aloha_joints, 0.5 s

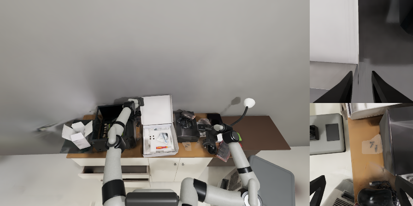R joints 23 90 60 -120 34 23 -98, 397 -321 243, 3 46 -89, 100 -8 0, 89. L joints -80 10 -56 -34 -87 -33 -16, 718 140 266, 77 -4 -63, -2 100 -9, 24. Camera -73 -32 1127, 66 4 -75, 2 -100 -3
[-1.391, 0.170, -0.982, -0.596, -1.523, -0.582, -0.283, 0.26, 0.403, 1.571, 1.047, -2.098, 0.597, 0.397, -1.712, 0.99]

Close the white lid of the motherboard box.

[-1.385, 0.151, -0.961, -0.576, -1.556, -0.587, -0.272, 0.00, 0.403, 1.571, 1.047, -2.098, 0.597, 0.397, -1.712, 1.00]
